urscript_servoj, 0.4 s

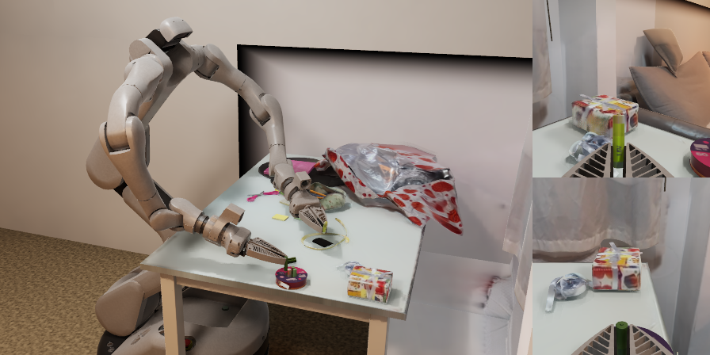R joints 12 -73 -140 -105 60 56 -48, 521 -348 66, 96 2 -28, 2 -100 0, 9. L joints 2 31 100 -79 -57 -25 12, 591 -164 93, 63 -76 -17, -77 -64 0, 8. Camera 975 -1732 845, -32 88 -34, 94 34 0
servoj([0.2098, -1.2808, -2.4384, -1.8312, 1.0421, 0.9729, -0.8442]) # right
rq_move(237) # right
servoj([0.0278, 0.5354, 1.7445, -1.3845, -1.0013, -0.4298, 0.2069]) # left
rq_move(237) # left

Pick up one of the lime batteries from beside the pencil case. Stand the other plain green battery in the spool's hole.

servoj([0.1728, -1.2212, -2.4213, -1.7454, 1.0828, 1.0139, -0.8099]) # right
rq_move(245) # right
rq_move(245) # left
